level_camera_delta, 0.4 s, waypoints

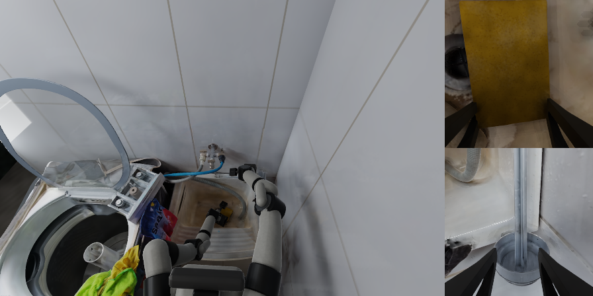R 152 1011 668, 22 91 34, 11 -37 92, 45. L -24 1371 561, 30 93 21, 83 -15 -53, 65. Camera 1108, -1 75 66, 100 1 0

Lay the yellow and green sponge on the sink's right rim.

R497498502500501500501 L500498503501500500493
